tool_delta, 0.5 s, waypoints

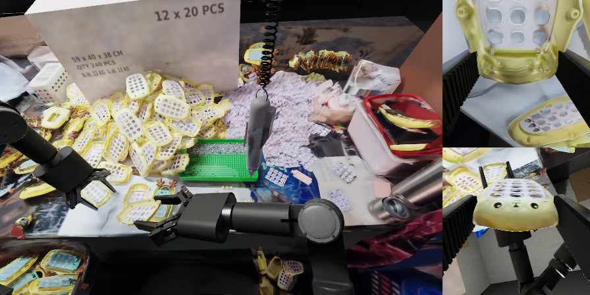R -173 437 141, -89 42 18, -33 -31 -89, 59. L -376 578 229, 15 98 -10, 56 0 83, 60. Camera 597, -3 82 57, 100 4 0

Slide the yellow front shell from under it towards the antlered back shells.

R502499500500500501493 L500497497500501509494
